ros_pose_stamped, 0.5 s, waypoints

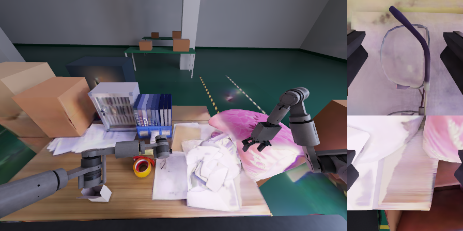R 494 -474 225, -2 1 -100, 2 -100 -1, 74. L 605 54 20, 34 3 -94, 7 -100 0, 59. Base. Camera 103 -1 812, 77 -3 -64, -2 -100 2
right_pose: {position: {x: 0.4937, y: -0.4737, z: 0.2252}, orientation: {x: -1.000, y: -0.008, z: 0.011, w: 0.006}}
right_gripper: {position: 0.0742}
left_pose: {position: {x: 0.6053, y: 0.0544, z: 0.0197}, orientation: {x: -0.984, y: -0.033, z: -0.175, w: 0.007}}
left_gripper: {position: 0.0591}
base: {forward: 0.0000, left: 0.0000, turn_left: 0.000}

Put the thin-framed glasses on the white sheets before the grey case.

right_pose: {position: {x: 0.4936, y: -0.4740, z: 0.2252}, orientation: {x: -1.000, y: -0.008, z: 0.010, w: 0.006}}
left_pose: {position: {x: 0.6022, y: 0.0523, z: 0.0169}, orientation: {x: -0.984, y: -0.033, z: -0.175, w: 0.008}}
left_gripper: {position: 0.0611}
base: {forward: 0.0000, left: 0.0001, turn_left: 0.000}
